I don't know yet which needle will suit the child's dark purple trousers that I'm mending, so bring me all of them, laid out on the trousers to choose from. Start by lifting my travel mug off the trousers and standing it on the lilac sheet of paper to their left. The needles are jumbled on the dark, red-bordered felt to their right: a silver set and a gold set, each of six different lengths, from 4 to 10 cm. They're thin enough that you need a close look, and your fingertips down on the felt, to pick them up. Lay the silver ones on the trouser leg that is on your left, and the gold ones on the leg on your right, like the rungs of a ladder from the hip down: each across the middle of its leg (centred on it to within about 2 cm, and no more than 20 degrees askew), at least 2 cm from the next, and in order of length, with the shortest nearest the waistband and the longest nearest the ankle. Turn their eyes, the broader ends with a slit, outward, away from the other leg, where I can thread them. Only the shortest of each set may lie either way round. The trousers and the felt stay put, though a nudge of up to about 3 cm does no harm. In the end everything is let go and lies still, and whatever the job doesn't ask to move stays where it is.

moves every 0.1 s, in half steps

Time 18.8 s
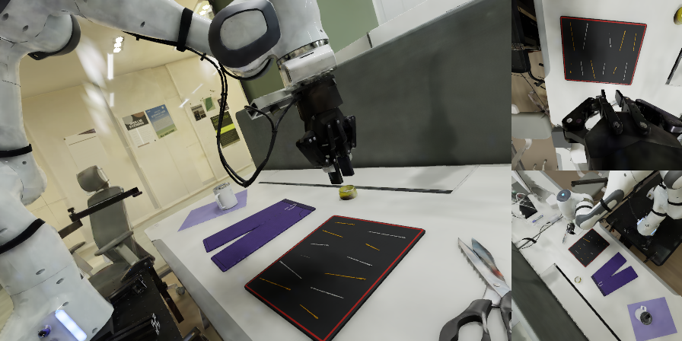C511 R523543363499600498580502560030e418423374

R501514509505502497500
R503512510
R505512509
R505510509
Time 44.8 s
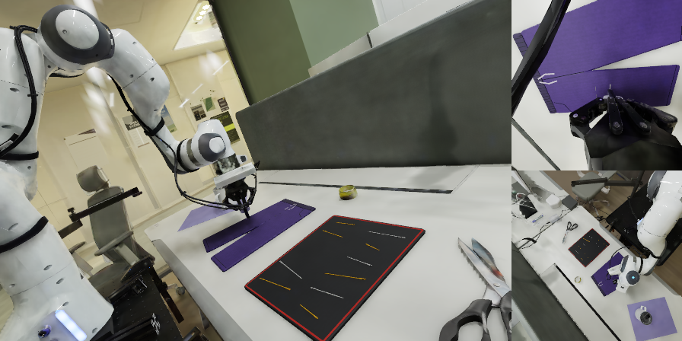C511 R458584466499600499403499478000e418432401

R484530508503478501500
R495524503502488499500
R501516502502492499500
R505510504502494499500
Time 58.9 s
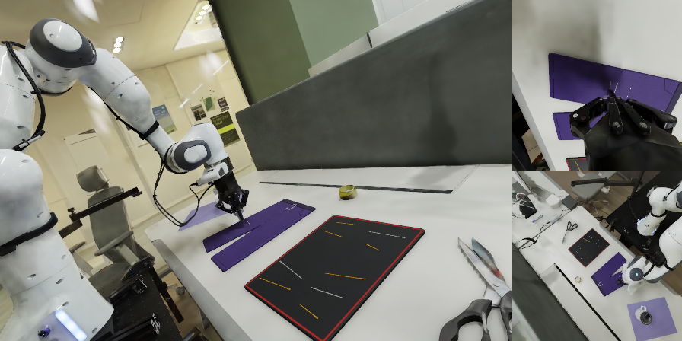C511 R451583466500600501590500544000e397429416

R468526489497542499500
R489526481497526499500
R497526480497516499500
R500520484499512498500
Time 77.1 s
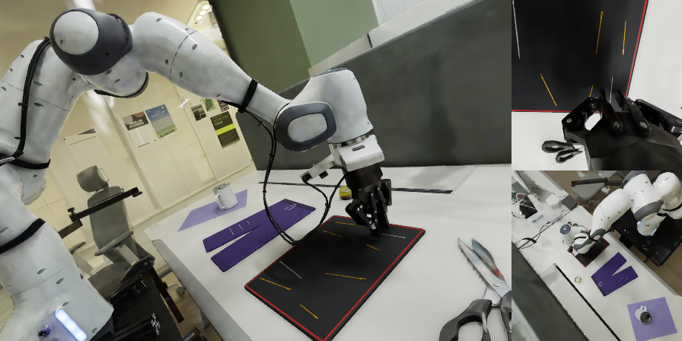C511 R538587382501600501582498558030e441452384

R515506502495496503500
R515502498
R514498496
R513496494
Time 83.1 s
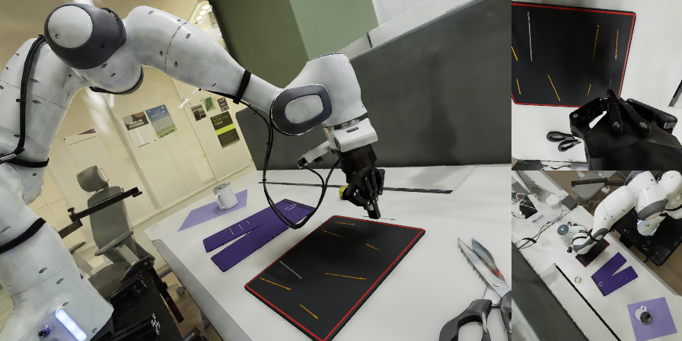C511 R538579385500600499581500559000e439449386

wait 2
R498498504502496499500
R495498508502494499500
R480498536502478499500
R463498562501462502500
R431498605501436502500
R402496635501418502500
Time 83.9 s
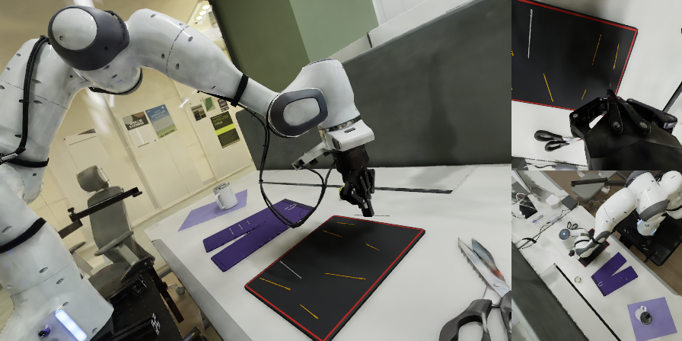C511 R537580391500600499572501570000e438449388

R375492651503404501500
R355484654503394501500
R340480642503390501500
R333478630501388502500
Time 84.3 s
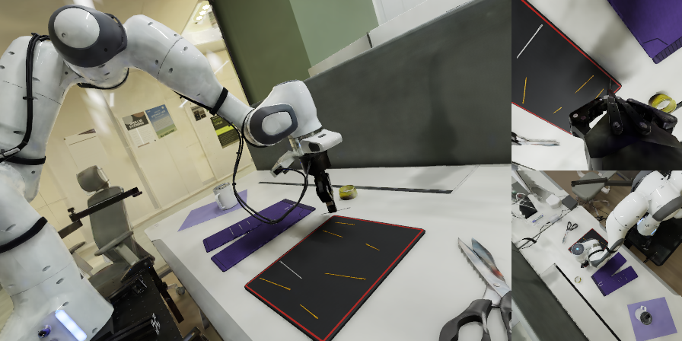C511 R520582419501600499523500597000e431442394

R328476614501388502500
R326476603501388502500
R325478593501388502500
R324478584501386502500
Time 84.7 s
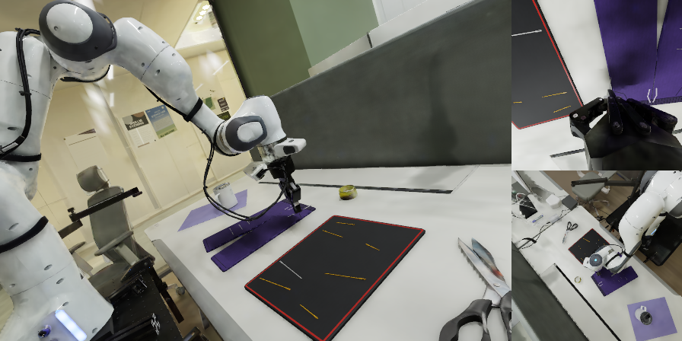C511 R498581437500600500468500595000e424435397

R321478572500386500500
R321478564502386499500
R321480553502388499500
R321480544502388499500
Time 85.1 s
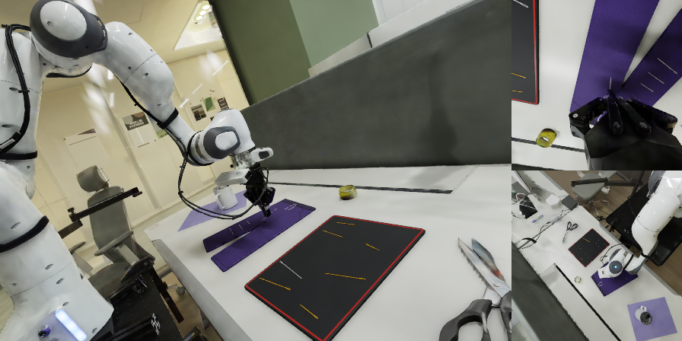C511 R474582451499600500423499563000e417430399

R325478532500388500500
R325478525500386500500
R332484513502390499500
R339490505501392497500
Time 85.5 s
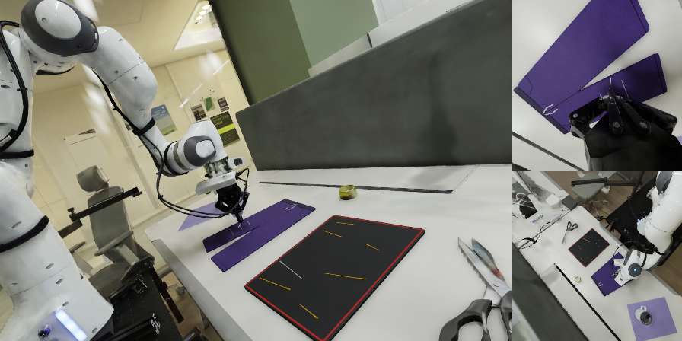C511 R453582458499600500402499520000e412427400

R363502494501408497500
R385510488501422497500
R423516486502446499500
R452518483502464499500
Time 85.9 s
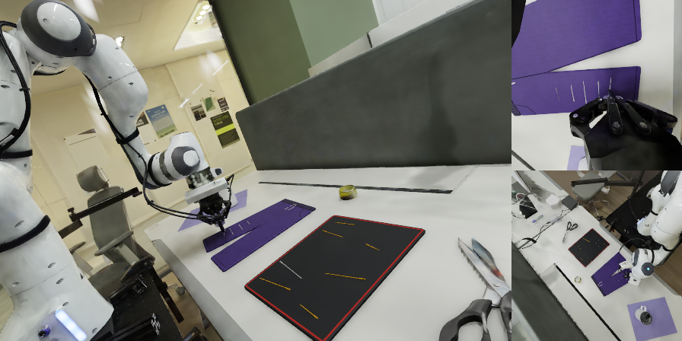C511 R435585459499600500403499478000e409426402

R476518484502478499500
R487518487502486499500
R491516489502492499500
R492512491500494500500
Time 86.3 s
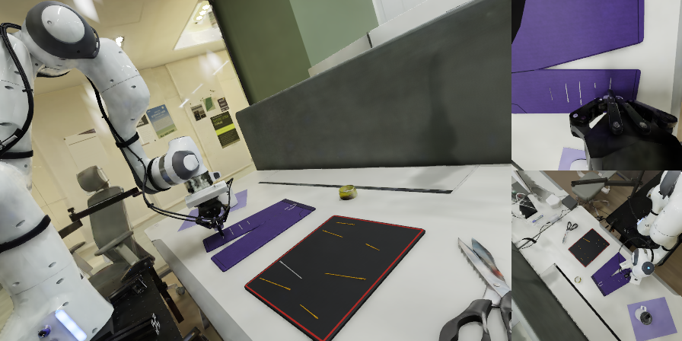C511 R433587458499600500404499473000e409427403

R493508493500494500500
R494504494502494499500
R495502496502494499500
R495502496
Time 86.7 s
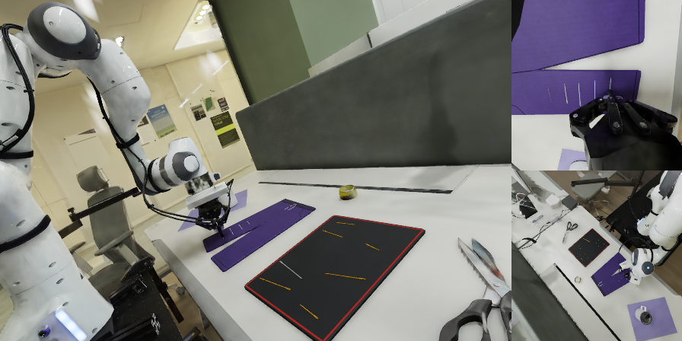C511 R433588458499600500404499472000e410427403

R494502494
R494502494
R494502494
R494502494
R493502493
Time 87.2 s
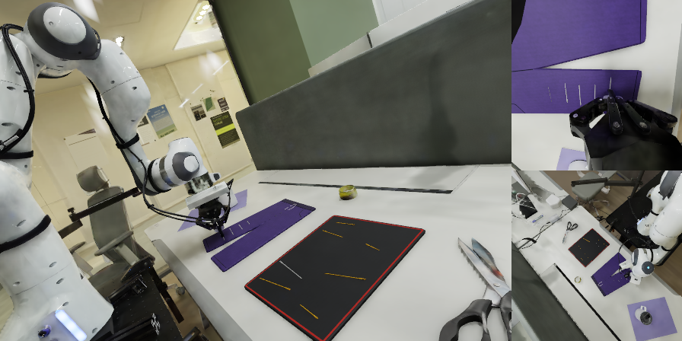C511 R433588458499600500404500471000e409427404

R493502493
R493500493
R493498493
R493496493500498500514
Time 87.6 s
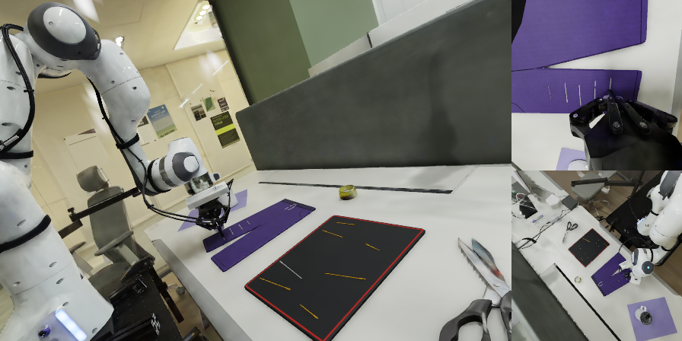C511 R433588458500600501404500471001e409427404

R493494493500498500512
R493490493500498500510
R496484493
R501468490
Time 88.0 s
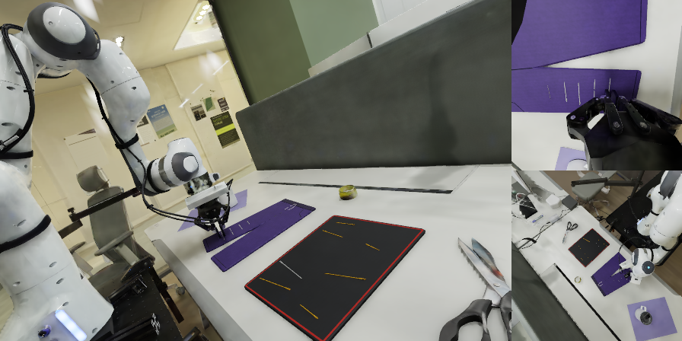C511 R433588458500600501405500470012e409427404

R504452488
R526440473498500501518
R545432454497500499518
R577442423496498500516
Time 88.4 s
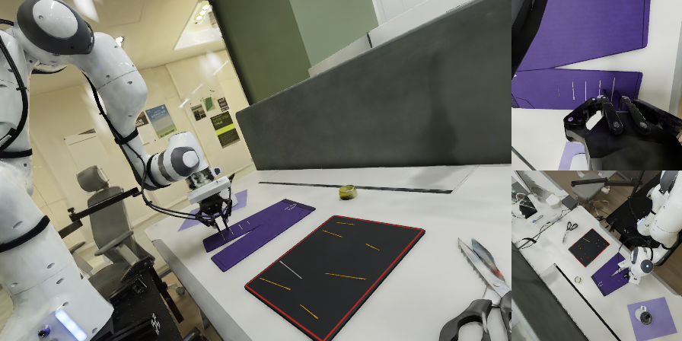C511 R438583457500600502405501469027e409425399

R597456398496496500507
R610472377497496502500
R611480367497496502500
R603484358496494505500
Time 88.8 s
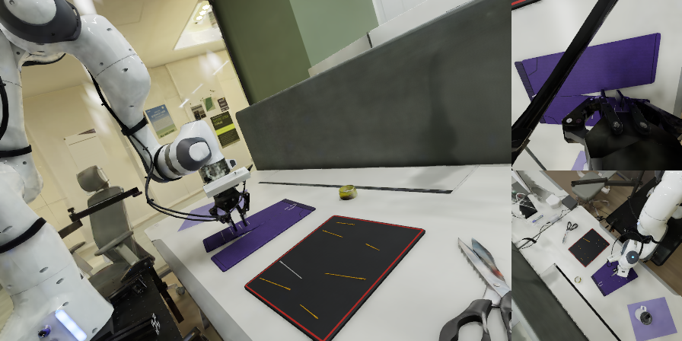C511 R457581440501600502406502467031e413423389

R597486356496494505500
R588486353498494504500
R583486351498494504500
R573488348498494504500
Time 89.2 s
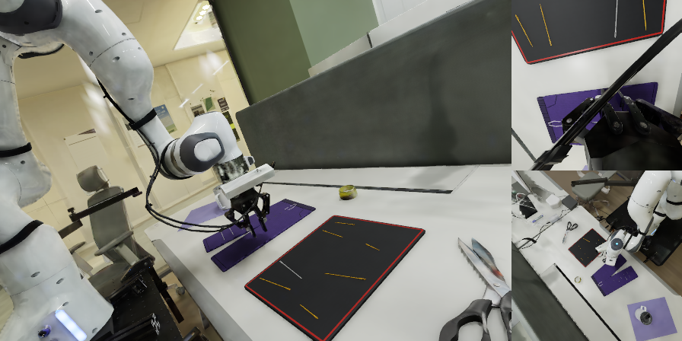C511 R472580417501600501407502464031e417423378

R569490343498494504500
R559494342498494504500
R551498342498494504500
R538508367499494505500
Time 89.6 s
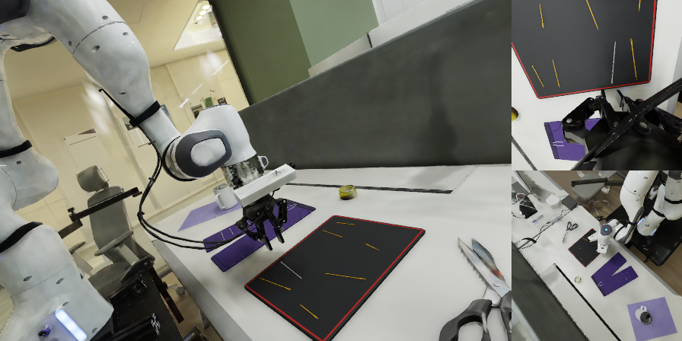C511 R481580396502600501408502461031e419422368

R527518390499496505500
R515526432500496504500
R510532463
R507530489
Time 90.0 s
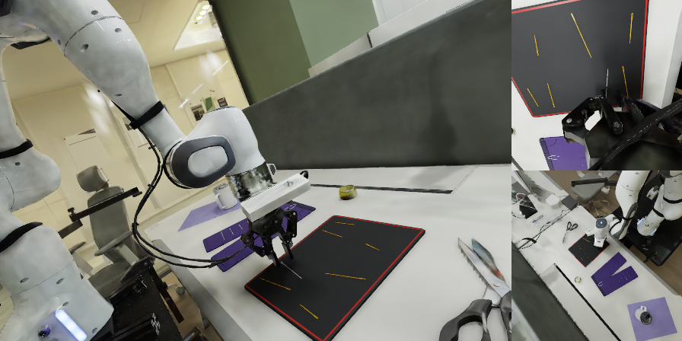C511 R483584381500600500408500460031e421425362

R509526499
R511520503
R511516503
R511512503
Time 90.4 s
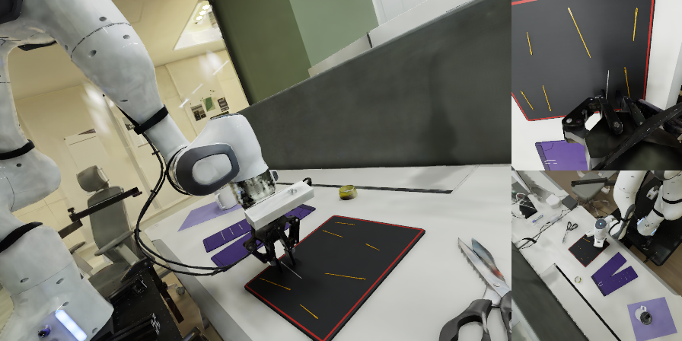C511 R483587380499600501409500459031e424427361

R511510503
R509508504
R509506504
R509506504
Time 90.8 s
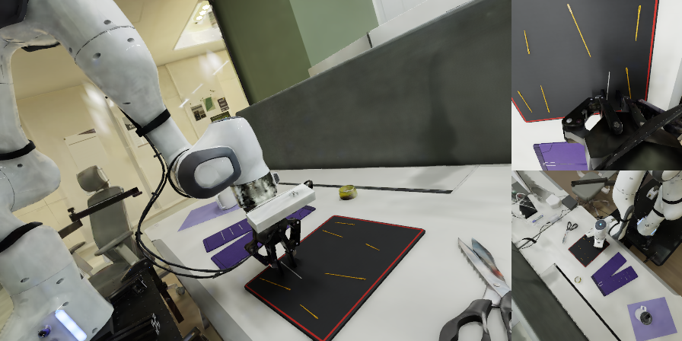C511 R483589381499600501409500458031e425428362

R508506502
R510504501
R508504502
R508504502
R508504502
R508504502
R508504502
R507504503
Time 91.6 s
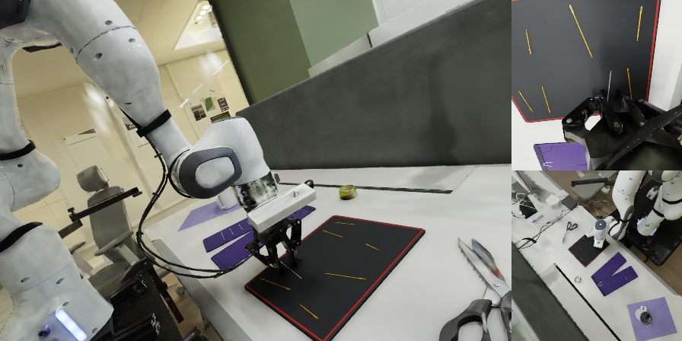C511 R484589381500600500409500458031e425428362

R504504502
R504504502
R501504502
R501504502
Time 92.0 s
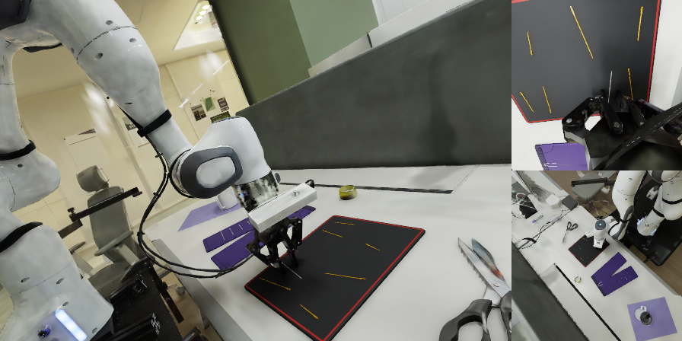C511 R484589381500600500409500459030e426428362

R501504502
R501504502
R501504502500500500470
R501504502500500500470
R498502501500500500472
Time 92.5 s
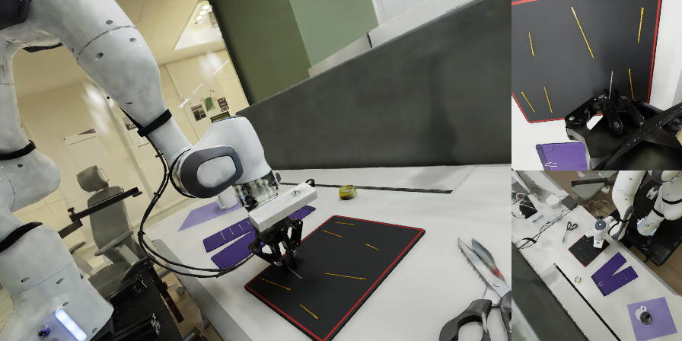C511 R485588381500600500409501459013e426428362

R496504500499500503482
R490504499499500503492
R487502498
R487502498
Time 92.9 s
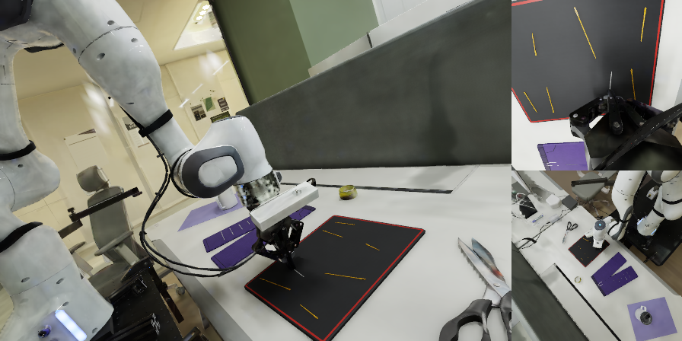C511 R486589381501600501409501459000e426429362

R487502498
R487502498
R487502498
R487502498
R487502498
R487490498
R487476498
R485458502
R481438507
R480430510
R478426511
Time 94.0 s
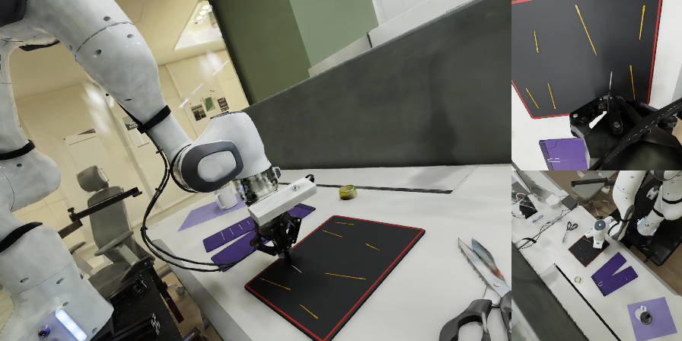C511 R485586383500600501409500459000e424427362

R477436505
R478450499
R480462494
R481468493
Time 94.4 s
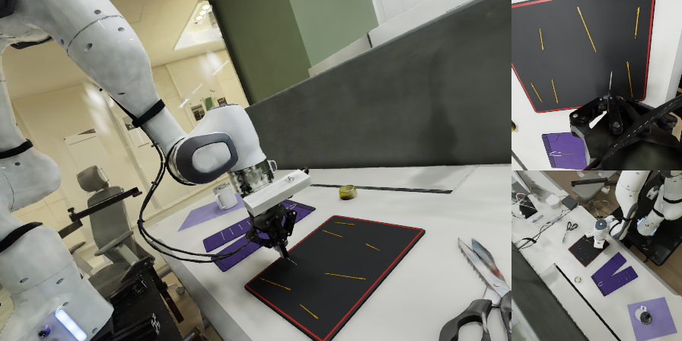C511 R484582384500600500409500459000e421424362

R484470493
R487470494
R490472495
R494476494
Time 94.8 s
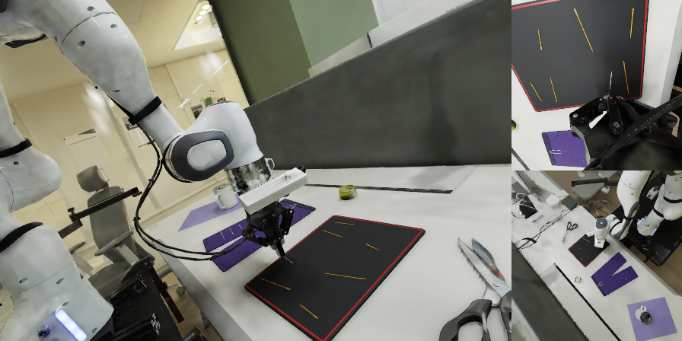C511 R483580384499600501409500460000e419423362

R495484496
R499494498
hold
R503506501
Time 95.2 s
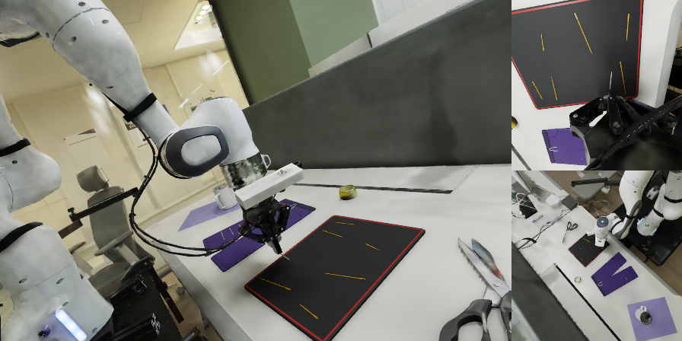C511 R482578383500600500409500459001e416421362

R504506502
R504506502
R504506502
R504506502
R504506502
R504506502
R504506502
R505506501
R507504500
R508502502
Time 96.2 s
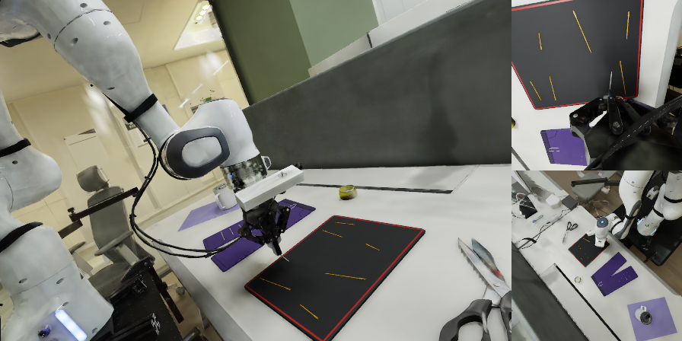C511 R482578383499600500409499459000e417421362

R507500500
R504500500
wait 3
R500500504
R498500508
R490500537500502500500
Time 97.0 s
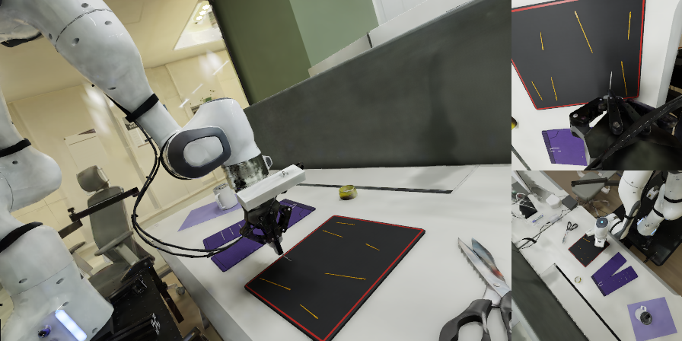C511 R482579383499600500409499459000e417421363

R483500564
R466500610500506500500
R449500643500508500500
R431498664500510500500
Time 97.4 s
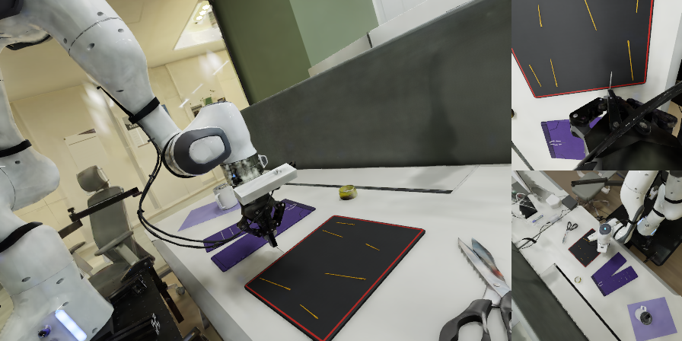C511 R480579395499600500409499459000e418422367

R415498669499510498500
R400498662499510498500
R392496653499512498500
R382494640499512498500
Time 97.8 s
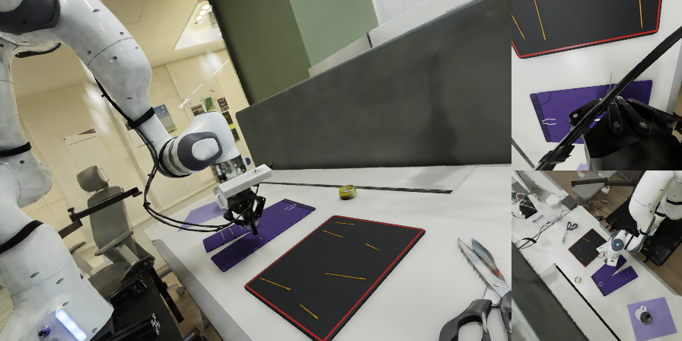C511 R465580424498600500407498462001e416422380

R375492630501512497500
R366490619500510496500
R361488610500510496500
R357492596498510497500
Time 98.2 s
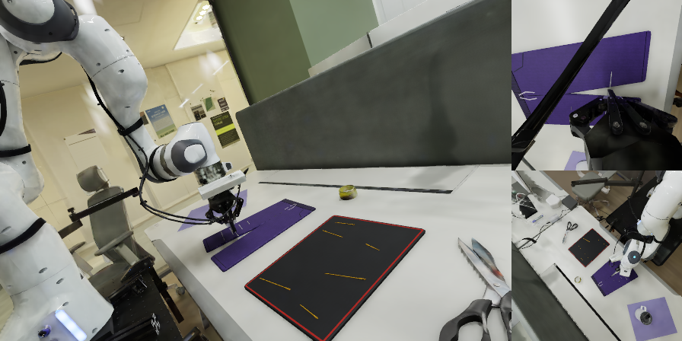C511 R446581444497600501406498465001e411422391

R357496585499510494500
R377506563499510494500
R396514545499508494500
R434522519500506496500
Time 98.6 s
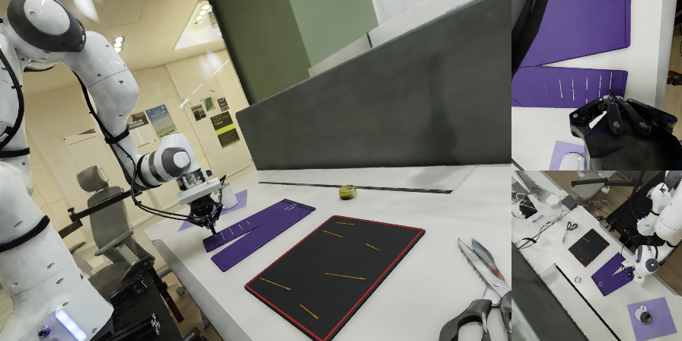C511 R427583457498600500405498468001e405422400

R463528504500506496500
R485530495
R493528493
R497520495
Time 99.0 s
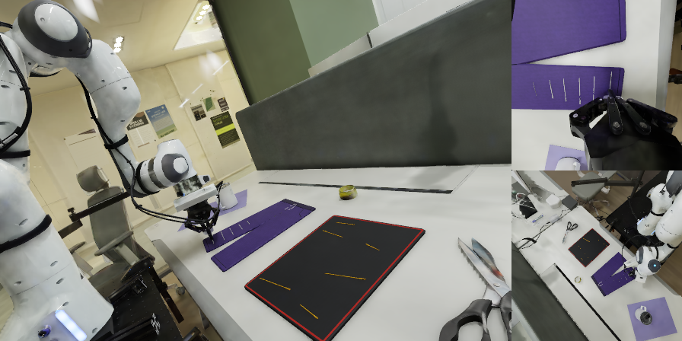C511 R424586457499600500405499469001e405424403

R497514499
R497508502
R498506504
R498504504
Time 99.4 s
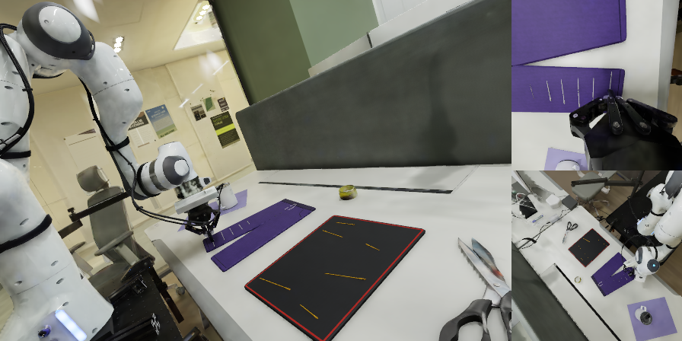C511 R424588456498600500405498470001e406425405

R498502504
R498502504
R498502504
R498502504
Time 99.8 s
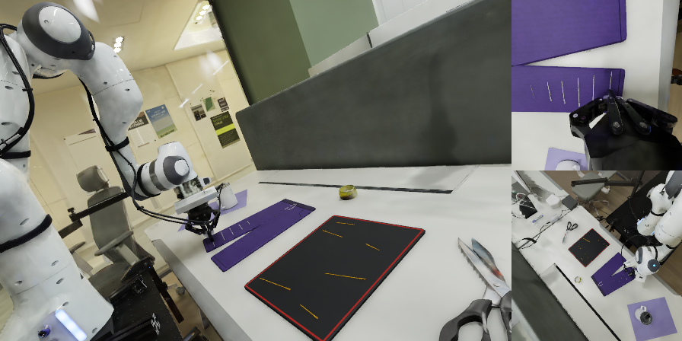C511 R424588456499600500405499470001e405425405

R498502504
R498502504
R497502502
hold
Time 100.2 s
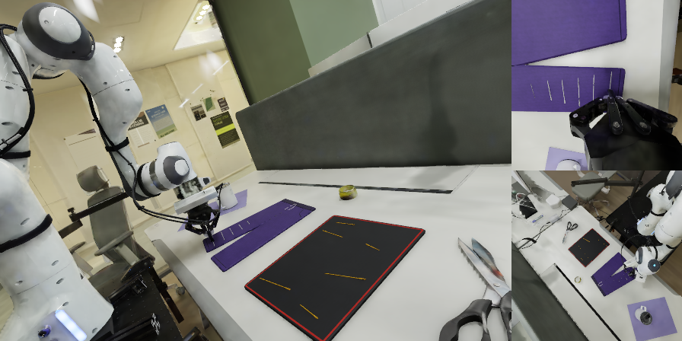C511 R424588456500600500405500470001e405425405

hold
hold
hold
R497500499
R497498499
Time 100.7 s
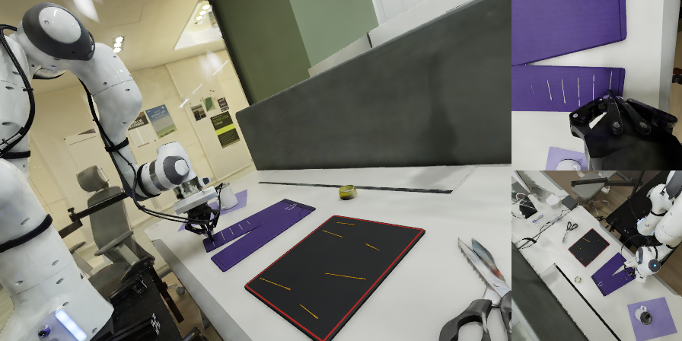C511 R424588457500600500404500470001e405425405

R497496499501500502514
R499496498501500502512
R499490498501500502510
R501484497
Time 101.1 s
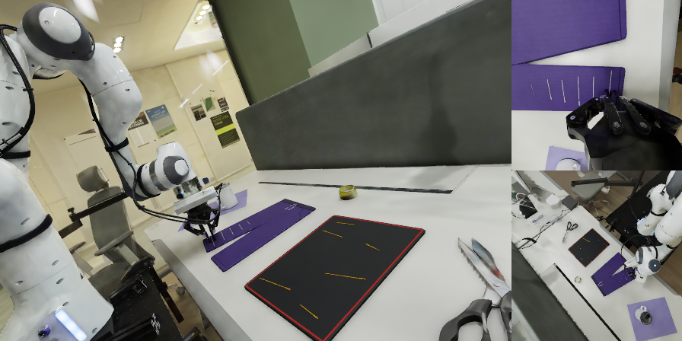C511 R424588457500600500405500470013e405425405

R504470495
R509454495
R533440492500500500518
R556432485497498499518
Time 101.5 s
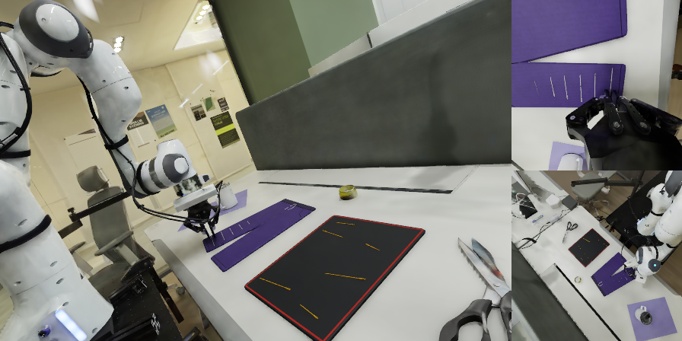C511 R425585459499600502404500471019e406424402

R594442471495496499516
R621456464495494499507
R643470455496494500500
R651482448497494502500
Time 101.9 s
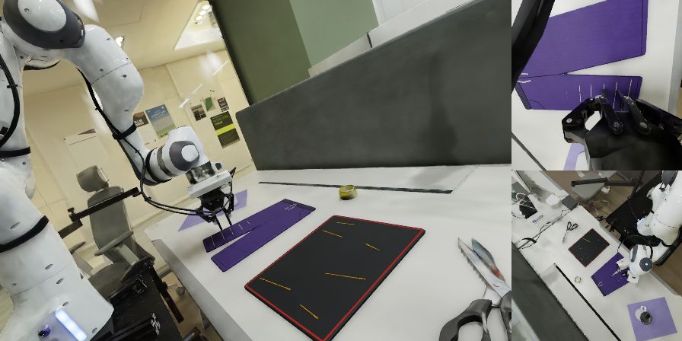C511 R440580455501600502404502471031e408422397

R654490441496494505500
R652496438497494507500
R650500432497494507500
R649500426499494505500
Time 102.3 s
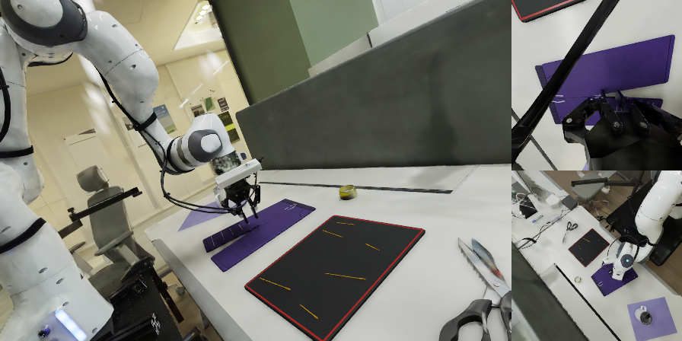C511 R467579444503600501405503470031e417425389

R647500415500494507500
R646500406500494507500
R644500394500494507500
R641498386500494507500
